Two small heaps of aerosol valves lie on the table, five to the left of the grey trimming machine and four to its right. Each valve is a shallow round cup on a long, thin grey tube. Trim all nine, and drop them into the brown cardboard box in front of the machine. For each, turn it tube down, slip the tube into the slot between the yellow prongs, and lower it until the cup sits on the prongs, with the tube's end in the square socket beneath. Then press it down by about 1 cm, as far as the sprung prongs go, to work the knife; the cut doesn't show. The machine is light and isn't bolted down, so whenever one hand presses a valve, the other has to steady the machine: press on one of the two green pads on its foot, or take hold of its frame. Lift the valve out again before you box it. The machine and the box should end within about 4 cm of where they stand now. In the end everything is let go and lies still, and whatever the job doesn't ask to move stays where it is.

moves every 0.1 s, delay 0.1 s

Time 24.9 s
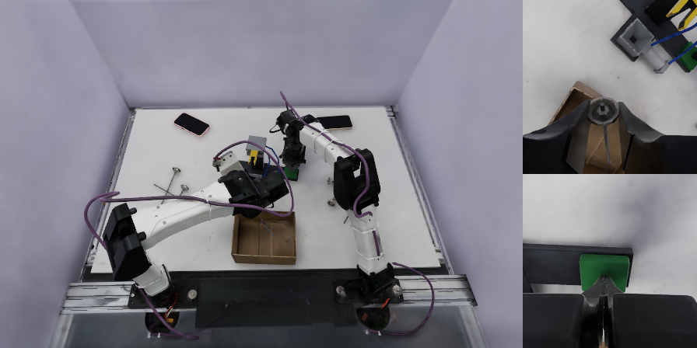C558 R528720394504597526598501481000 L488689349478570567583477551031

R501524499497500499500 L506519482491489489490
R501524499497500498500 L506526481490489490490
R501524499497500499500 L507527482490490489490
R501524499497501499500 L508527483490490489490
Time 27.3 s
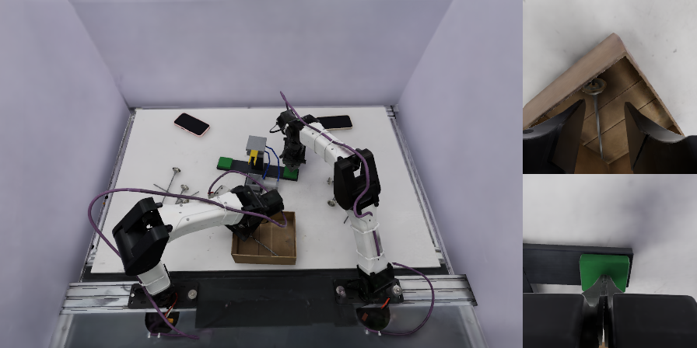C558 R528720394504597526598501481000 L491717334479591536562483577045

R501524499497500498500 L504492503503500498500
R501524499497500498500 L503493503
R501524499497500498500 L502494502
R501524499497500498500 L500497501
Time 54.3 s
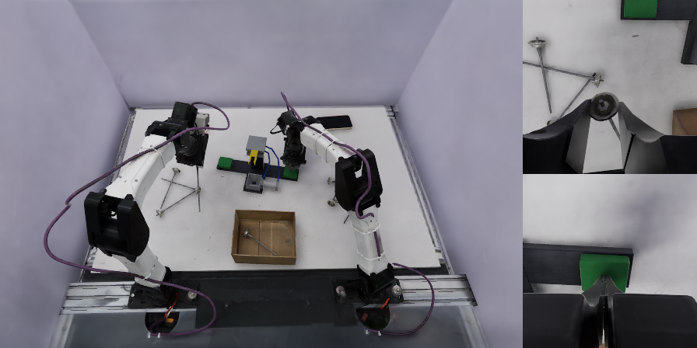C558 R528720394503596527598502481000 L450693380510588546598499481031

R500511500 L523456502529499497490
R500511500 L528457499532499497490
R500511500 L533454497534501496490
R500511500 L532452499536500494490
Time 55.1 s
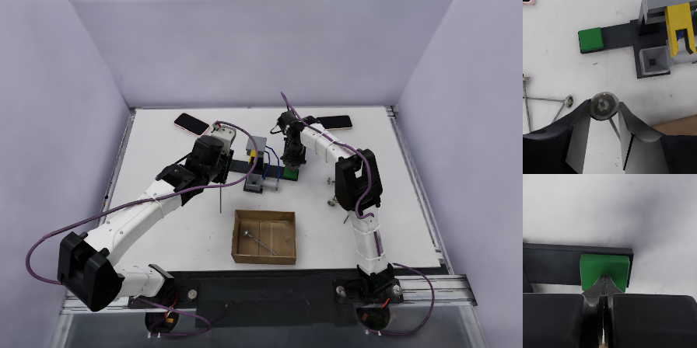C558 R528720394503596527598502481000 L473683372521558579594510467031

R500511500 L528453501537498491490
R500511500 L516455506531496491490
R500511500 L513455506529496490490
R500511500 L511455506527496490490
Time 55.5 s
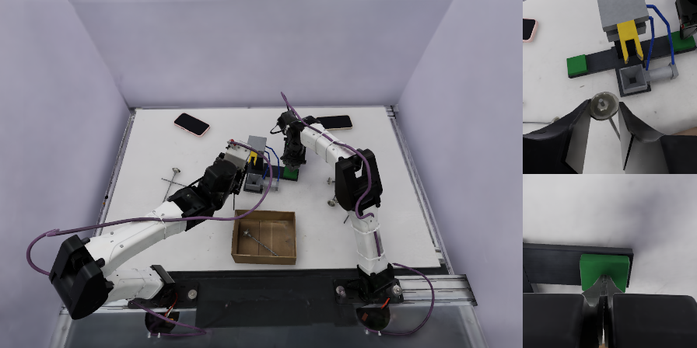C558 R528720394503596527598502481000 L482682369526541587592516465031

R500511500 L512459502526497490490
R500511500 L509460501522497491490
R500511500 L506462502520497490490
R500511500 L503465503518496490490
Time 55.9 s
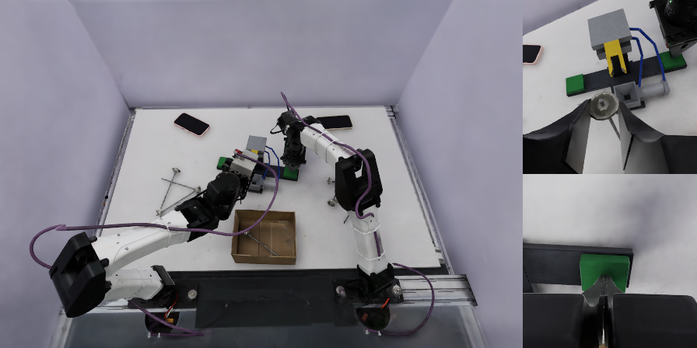C558 R528720394503596527598502481000 L487679369529526592591521465031

R500511500 L503470502516497491490
R500511500 L504473501515497492490
R500511500 L504475502514497492490
R500511500 L504478501513497493490
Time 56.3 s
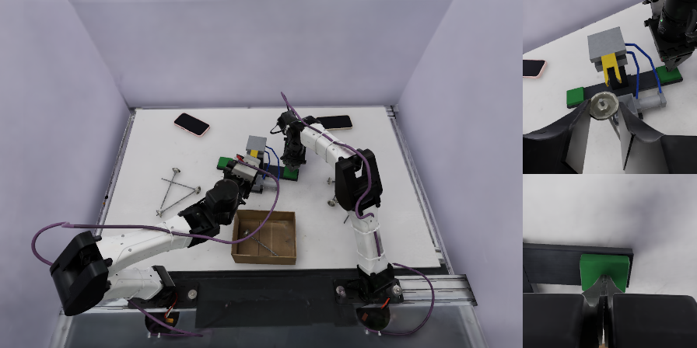C558 R528720394503596527598502481000 L490676368531515594591522466031

R500511500 L503479501512498493490
R500511500 L500477502511497493490
R500511500 L498477503509497492490
R500511500 L497477503507496493490
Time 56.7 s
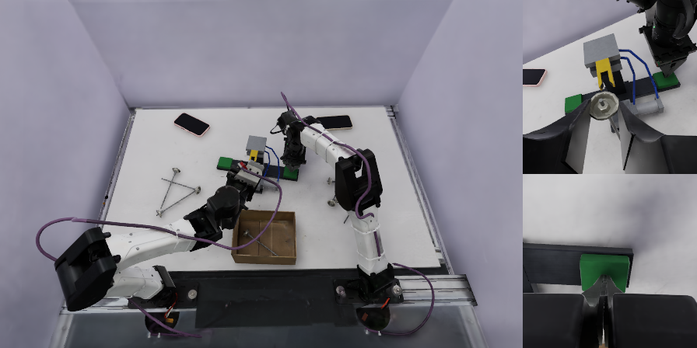C558 R528720394503596527598502481000 L492676368532508594591524467031

R500511500 L496479503505497493490
R500511500 L496482503504497494490
R500511500 L496483503504497494490
R500511500 L496484502504497494490
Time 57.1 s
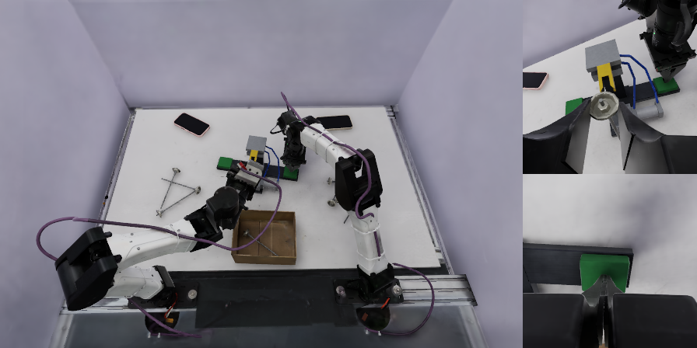C558 R528720394503596527598502481000 L492674368532506595592523468031

R500511500 L496486502503497496490
R500511500 L497489501502498497490
R500511500 L498492501
R500511500 L500493500
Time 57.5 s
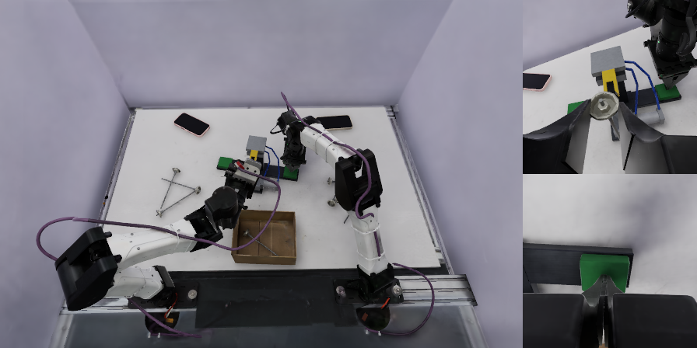C558 R528720394503596527598502481000 L491672368529503596593522471031

R500511500 L500494500
R500511500 L501495500
R500511500 L501496500
R500511500 L501497500
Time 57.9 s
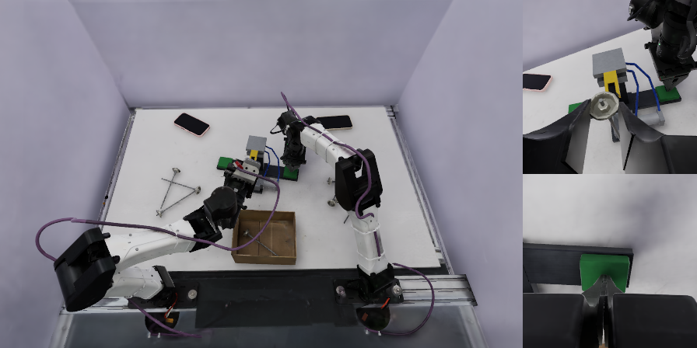C558 R528720394503596527598502481000 L491671368529502596593521471031

R500511500 L501498500
R500511500
R500511500
R500511500
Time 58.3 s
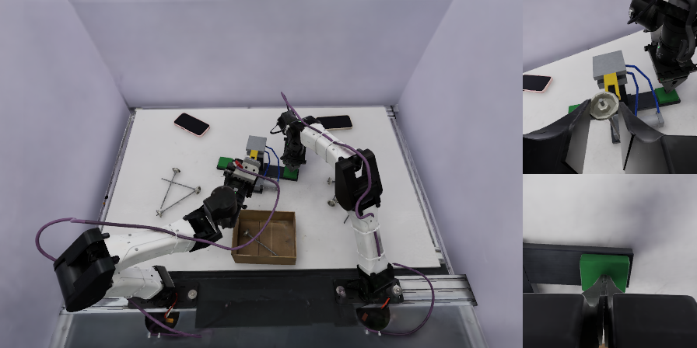C558 R528720394503596527598502481000 L491670368529501596594520471031

R500511500
R500511500 L502502505
R500511500 L504503511499499501490
R500511500 L506505519499497501490
R500511500 L507510526499495501490
R500511500 L506514527498495502490
R500511500 L504513525499495501490
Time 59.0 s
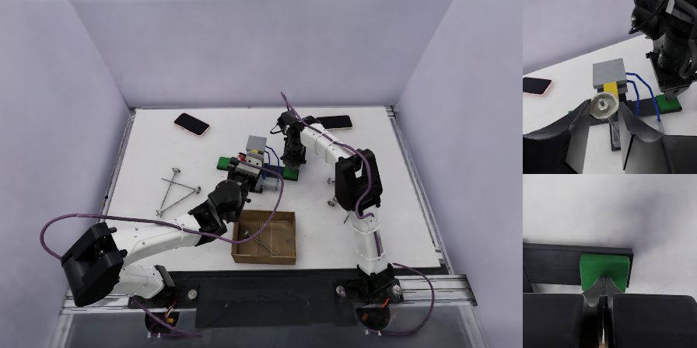C558 R528720394503596527598502481000 L493671374526502597594521474031

R500511500 L504508522500496500490
R500511500 L504506520500497499490
R500511500 L504509520500497499490
R500511500 L503513520500497499490
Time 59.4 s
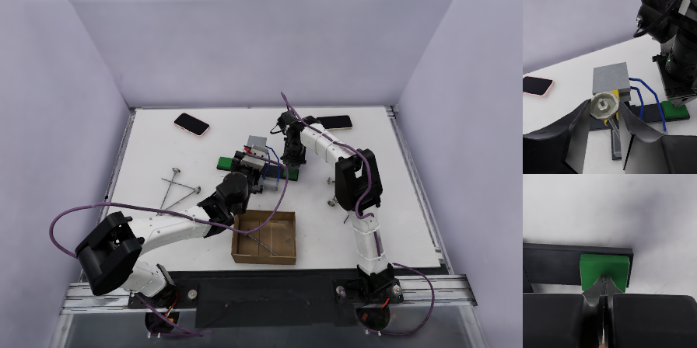C558 R528720394503596527598502481000 L494672379523502597595521477031

R500511500 L502521516
R500511500 L501527512
R500511500 L500532508499499500490
R500511500 L498536504498499501490
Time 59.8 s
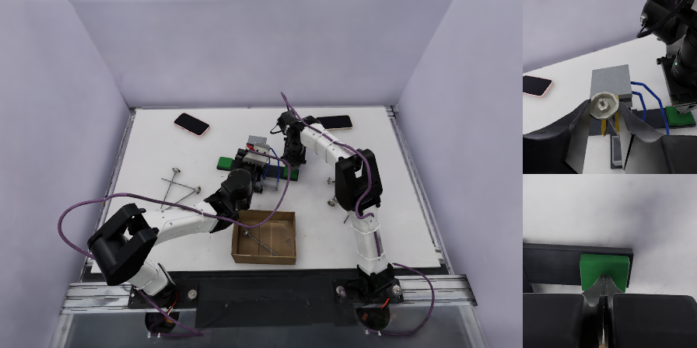C558 R528720394503596527598502481000 L495675383520502598596520480031

R500511500 L497540502497499503490
R500511500 L496539500496500504490
R500511500 L495535500496500504490
R500511500 L495532498496500504490
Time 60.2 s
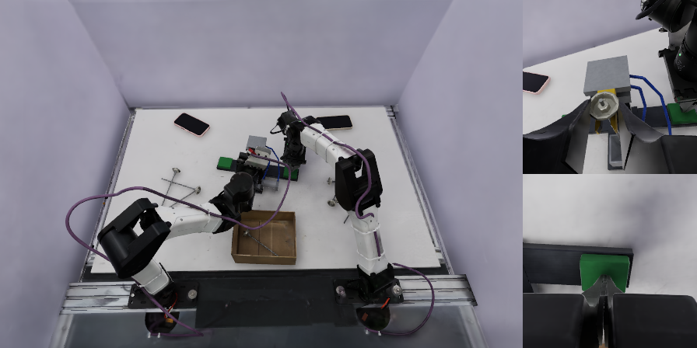C558 R528720394503596527598502481000 L495681384519502598596521481031

R500511500 L496531499496500504490
R500511500 L496530499496500504490
R500511500 L495530498496500504490
R500511500 L495533498495500505490
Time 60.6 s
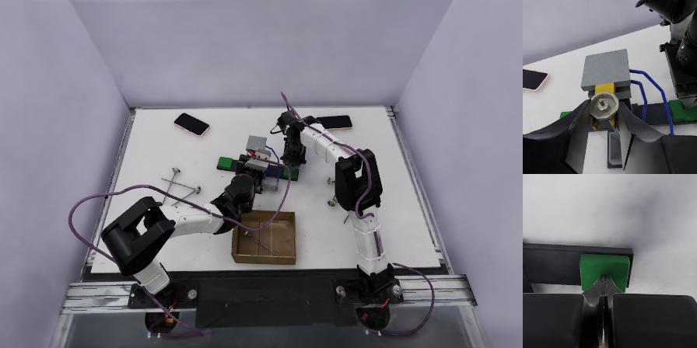C558 R528720394503596527598502481000 L495683384519502598596521481031

R500511500 L495535497494501506490
R500511500 L495535497494501507490
R500511500 L495535497493501507490
R500511500 L495535497493501507490
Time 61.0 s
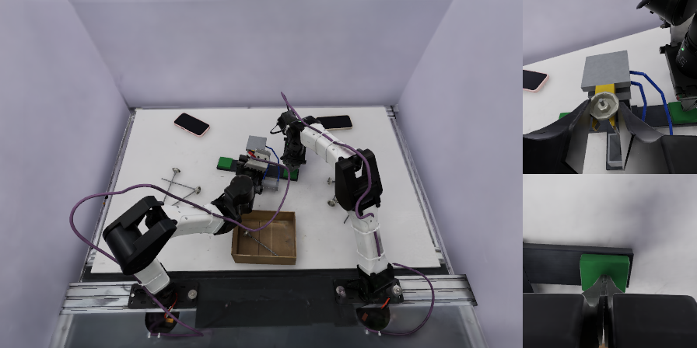C558 R528720394503596527598502481000 L495683385519501598596520482031

R500511500 L495535497493501508490
R500511500 L495535497493501508490
R500511500 L495535497493501508490
R500511500 L495532497493501507490
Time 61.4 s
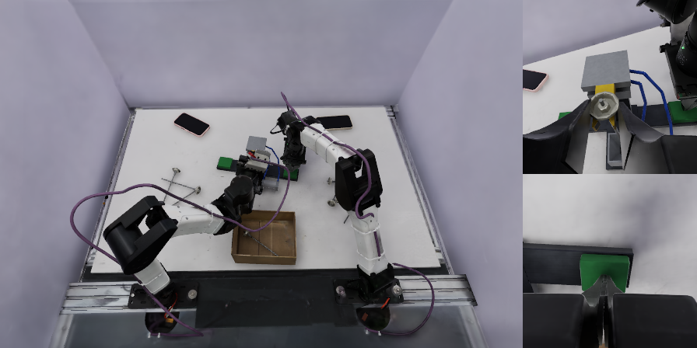C558 R528720394503596527598502481000 L495685384519502598596521481031

R500511500 L495525497494500506490
R500511500 L495524497494500506490
R500511500 L495524498494500507490
R500511500 L495523498494499507490
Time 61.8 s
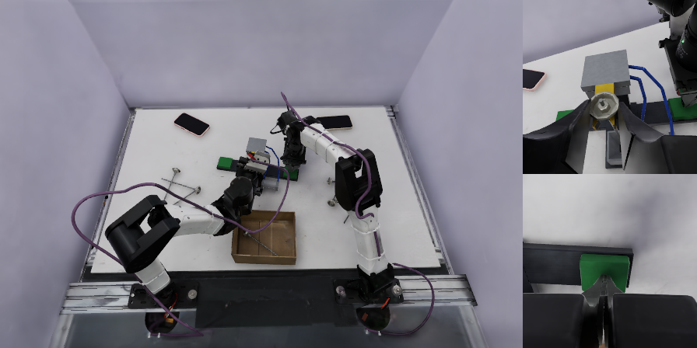C558 R528720394503596527598502481000 L495686384520501598596521480031

R500511500 L495523498494499507490
R500511500 L495523498494499507490
R500511500 L495499498497499503490
R500511500 L495476498499499500490
R500511500 L497458497
R500511500 L500440498
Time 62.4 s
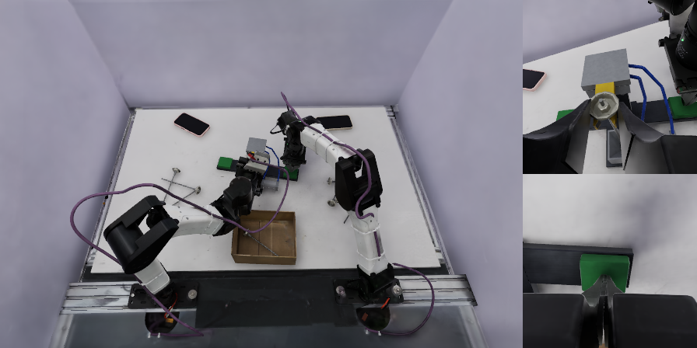C558 R528720394503596527598502481000 L494684384521503598595522479031

R500511500 L501442497497496497490
R500511500 L499449494495494493490
R500511500 L495453488491490489490
R500511500 L493455483487487486490
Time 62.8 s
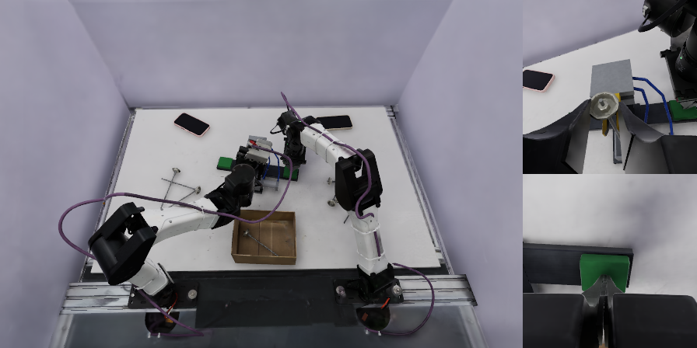C558 R528720394503596527598502481000 L494676384518510598595523480031

R500511500 L493453477485485484490
R500511500 L490453473485483483490
R500511500 L486463467484482484490
R500511500 L484472463483481485490
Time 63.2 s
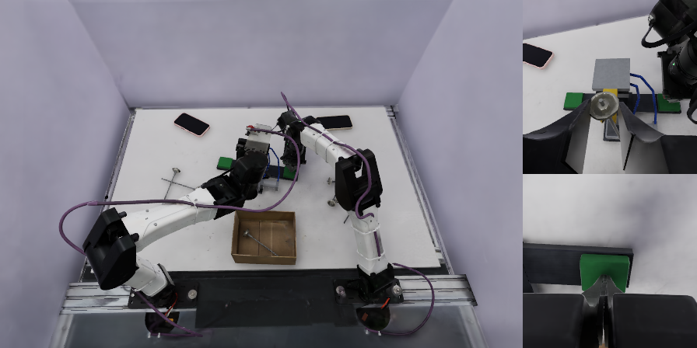C558 R528720394503596527598502481000 L495668379509525596599511488031

R500511500 L482483461482481485490
R500511500 L482491460482481486490
R500511500 L484504462481480487490
R500511500 L485513462481481488490
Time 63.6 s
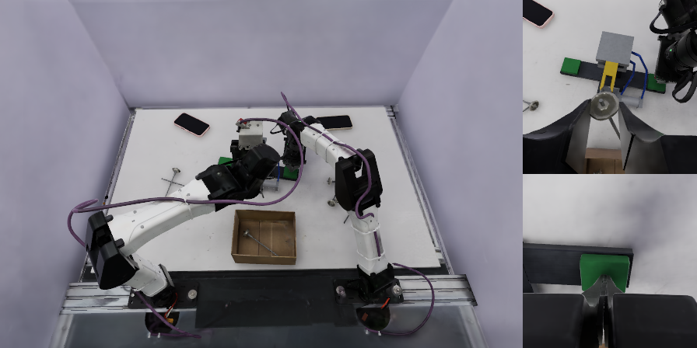C558 R528720394503596527598502481000 L493666368499543590600497502031

R500511500 L487516464482481488490
R500511500 L489517464482482487490
R500511500 L494517466483482485490
R500511500 L498518468483482484490
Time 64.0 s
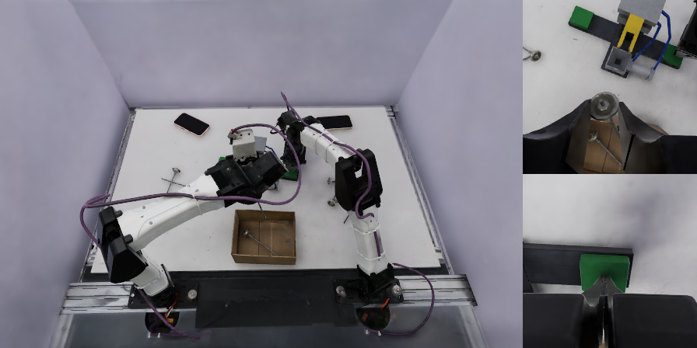C558 R528720394503596527598502481000 L489675358488561578598493520031

R500511500 L500522469483483484490
R500511500 L502524470483483484490
R500511500 L503528472484484484490
R500511500 L502534473484484486490
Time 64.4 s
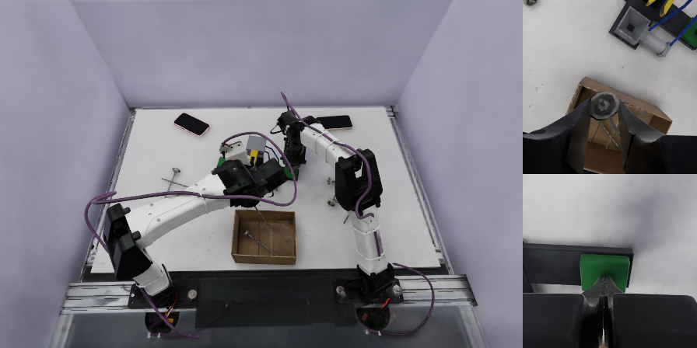C558 R528720394503596527598502481000 L489685348485576563592488537031

R500511500 L503526480488488488490
R500511500 L506524484489488488490
R500511500 L507524487490489488490
R500511500 L507525490491489488490
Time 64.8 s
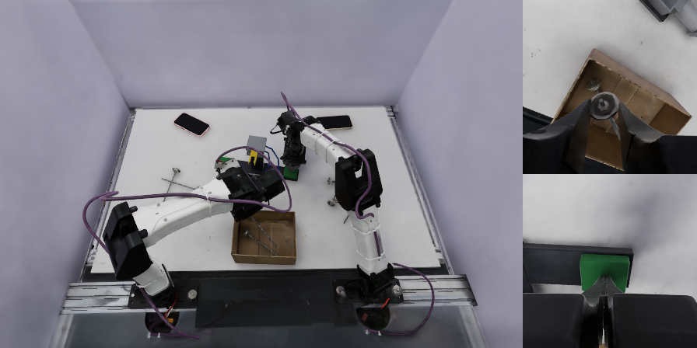C558 R528720394503596527598502481000 L488697340483587547586489550031

R500511500 L509524493493490488490
R500511500 L512517497496492488490
R500511500 L513512500498493489490
R500511500 L512508502499495491490
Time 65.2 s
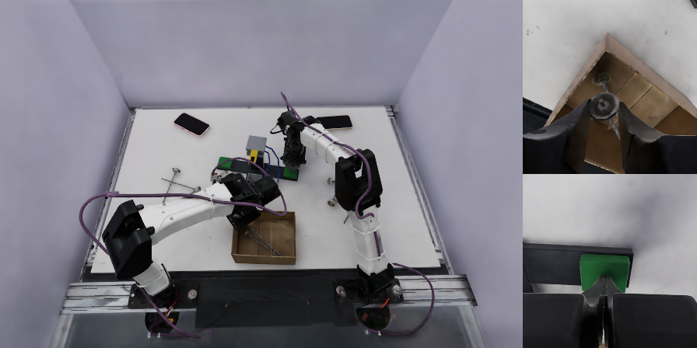C558 R528720394503596527598502481000 L488707335484592535581491559031

R500511500 L511506504500496492490
R500511500 L510504505501496493490
R500511500 L509503505501497494490
R500511500 L509501505502497494490
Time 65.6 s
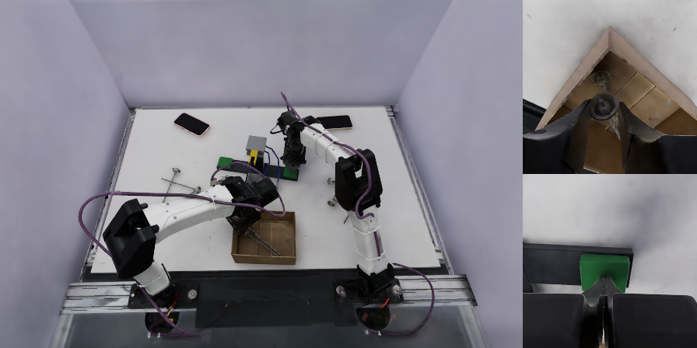C558 R528720394503596527598502481000 L489711334487594531578491562031

R500511500 L508501505502497494490
R500511500 L507501504502497495490
R500511500 L507498505502497495490
R500511500 L507495506503498495490
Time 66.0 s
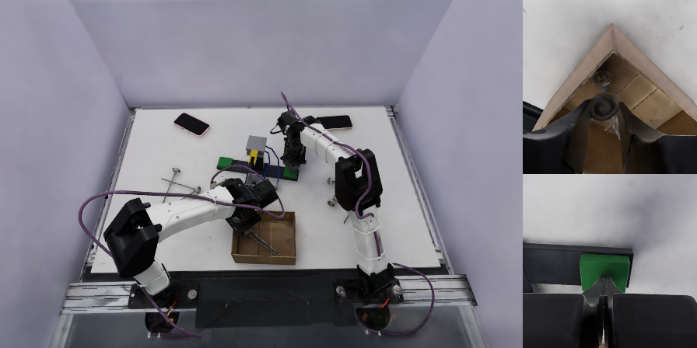C558 R528720394503596527598502481000 L489714333488595529577491564031

R500511500 L507493507503498496515
R500511500 L506493507504499496515
R500511500 L506492507504499497514
R500511500 L506492507504499497500
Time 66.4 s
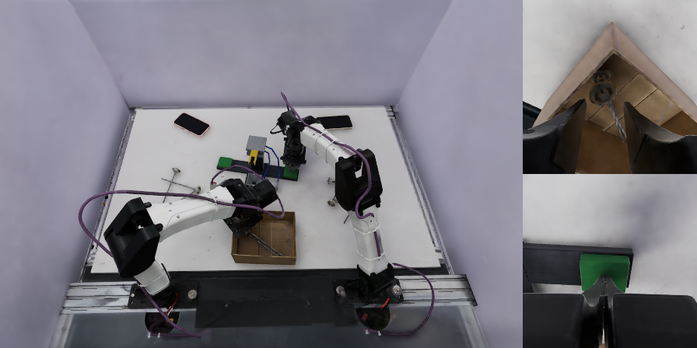C558 R528720394503596527598502481000 L490714333489595528576490564045

R500511500 L505492506504499497500
R500511500 L504492506503499497500
R500511500 L504492505503500498500
R500511500 L503493505503500498500
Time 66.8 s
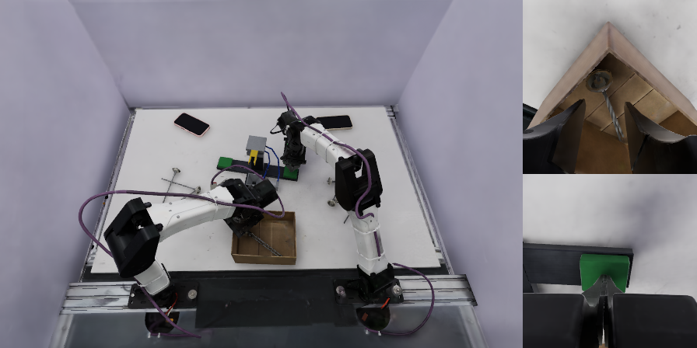C558 R528720394503596527598502481000 L490714333489595529576489565045

R500511500 L503493504
R500511500 L502493504
R500511500 L501494503
R500511500 L501495502
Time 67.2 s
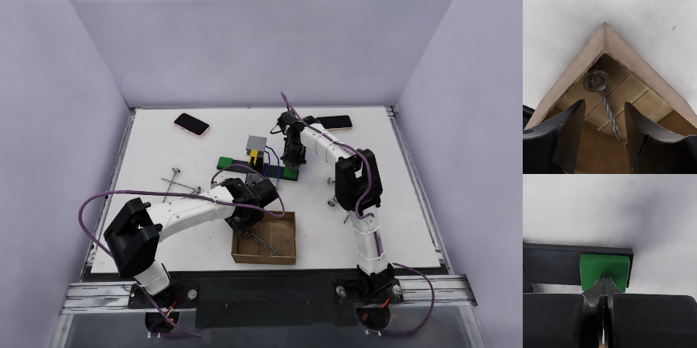C558 R528720394503596527598502481000 L491713334490595530575487564045

R500511500 L500498501
R500511500
R500511500
R500511500
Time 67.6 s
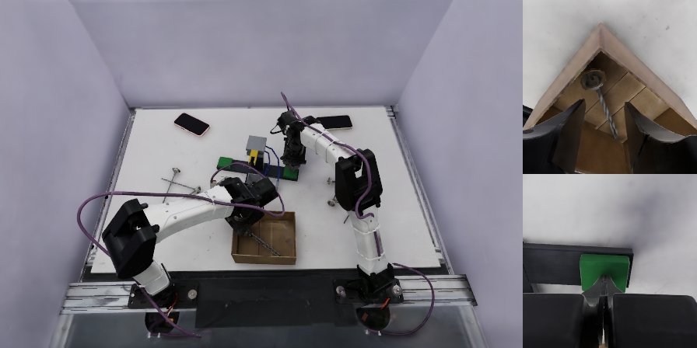C558 R528720394503596527598502481000 L491712335491594532575485564045

R500511500
R500511500
R500511500
R500511500
R500511500 L498492498499495500500
R500511500 L497483497498491499500
R500511500 L485475499498484498500
R500511500 L472470499496479498500
R500511500 L456476499495475498500
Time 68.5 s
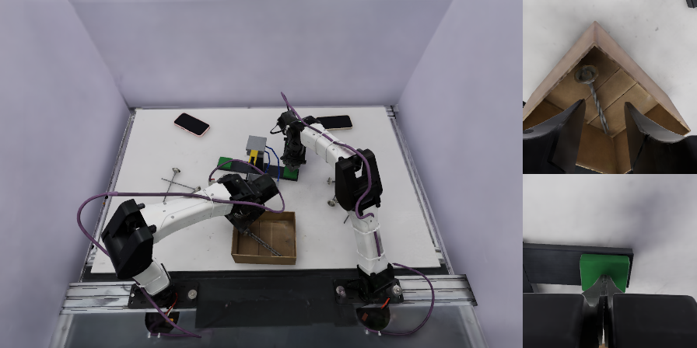C558 R528720394503596527598502481000 L490707337491594532567482572045

R500511500 L450481498493474498500
R500511500 L463491494493481499500
R500511500 L463500492491482500500
R500511500 L460507490490482500500
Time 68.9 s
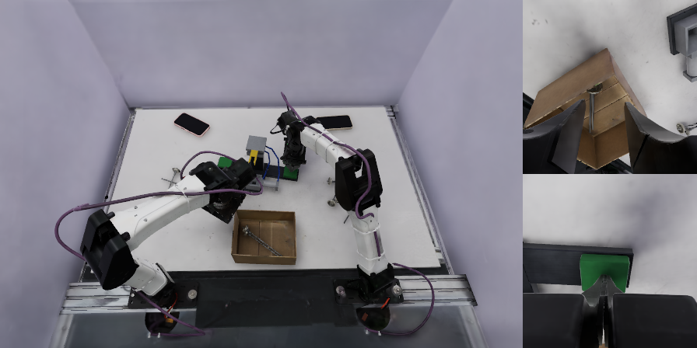C558 R528720394503596527598502481000 L479699341489594531548478585045

R500511500 L467510489490485500500
R500511500 L462508491491483499500
R500511500 L463507491491482498500
R500511500 L471509490491486498500
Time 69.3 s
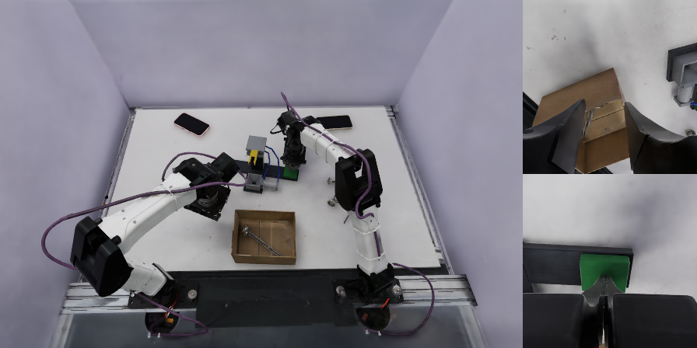C558 R528720394503596527598502481000 L469699342486595526531479593045

R500511500 L465511491491484498500
R500511500 L465512491491483497500
R500511500 L473512490491487497500
R500511500 L469512493491484497505
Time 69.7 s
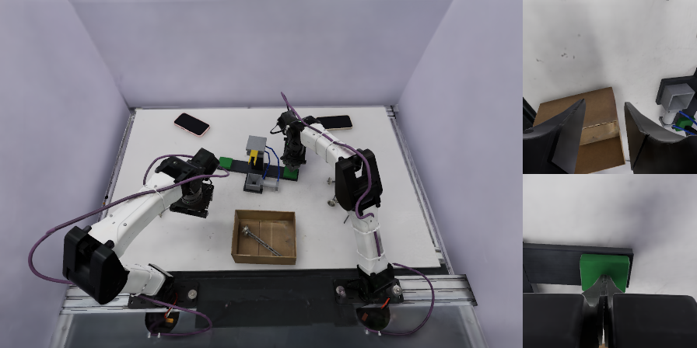C558 R528720394503596527598502481000 L456700344483596521511481598045

R500511500 L469513494491484496505
R500511500 L476513491491487496500
R500511500 L471514493492485496500
R500511500 L472513494493485495500
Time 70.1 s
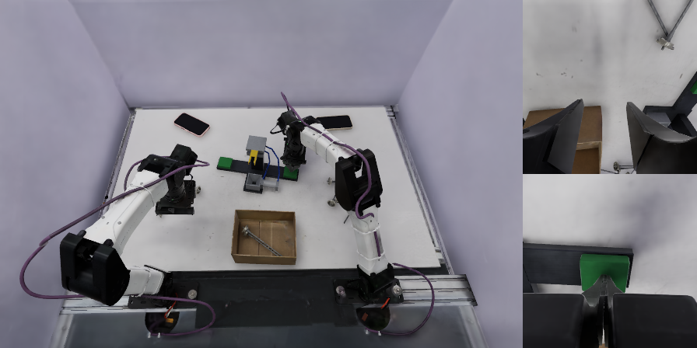C558 R528720394503596527598502481000 L447701345482597515495484599049

R500511500 L479513493493488495500
R500511500 L474514496493485495500
R500511500 L474515498494485494500
R500511500 L481515497494488494500
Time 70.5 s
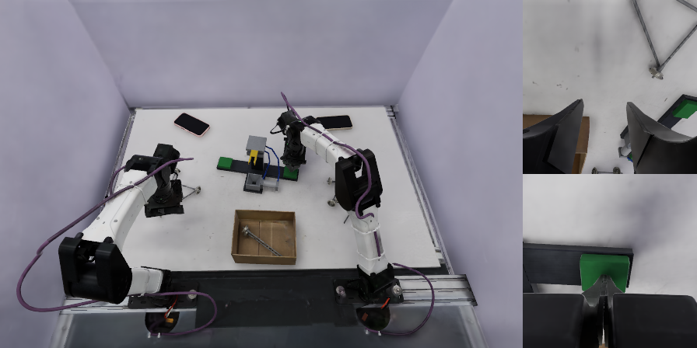C558 R528720394503596527598502481000 L438702346482598510478486597049

R500511500 L476519498493486494500
R500511500 L477522500492486493500
R500511500 L483521499493489493500
R500511500 L480522500493488494500
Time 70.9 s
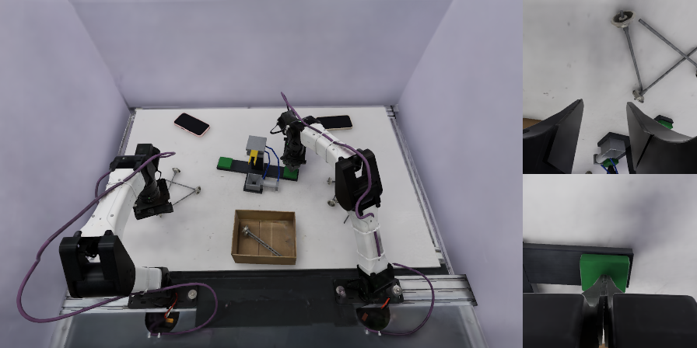C558 R528720394503596527598502481000 L428705348484598505460488591049

R500511500 L485520500495490493500
R500511500 L484520500494489493500
R500511500 L489518498495492494500
R500511500 L495518498495494494505
